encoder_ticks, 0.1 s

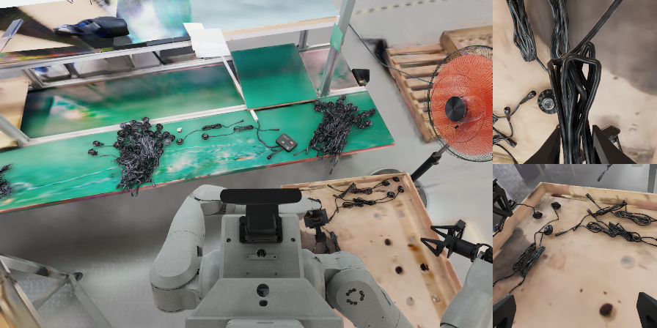R joints 47 -39 -57 85 -28 -14 91, 216 -686 155, 59 65 -49, 59 -76 -29, 89. L joints 52 4 -96 -93 -39 10 71, 312 -277 10, 3 -23 -97, -11 97 -23, 24. Camera -94 17 1286, 50 2 -87, 0 -100 -3
2578,1604,1396,3010,1729,1890,3082,89,2639,2096,953,987,1610,2162,2860,24

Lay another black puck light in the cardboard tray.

2578,1604,1396,3010,1729,1890,3082,89,2589,2088,921,1014,1567,2178,2845,0
